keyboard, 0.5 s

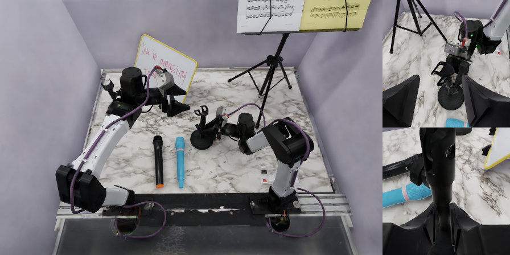R 44 853 478, -97 5 24, 24 4 97, 16. L -28 623 473, 96 14 23, 23 4 -97, 59. Camera 949, -1 87 50, 100 1 0

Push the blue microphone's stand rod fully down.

R> a3 r38 w1 i1 j1 x16 L> a34 r21 s33 i1 q12 l3
